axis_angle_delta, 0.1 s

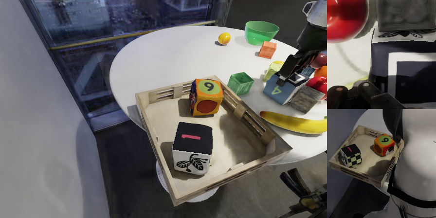R 493 2 59, 0 0 -100, -13 99 0, 74. Camera 274 531 358, 63 -28 -73, -40 -92 1

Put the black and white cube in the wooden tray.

position: 0.1 0.1 0.2; rotation: -0.37 -0.33 0.87 0.2; gripper: 3.4
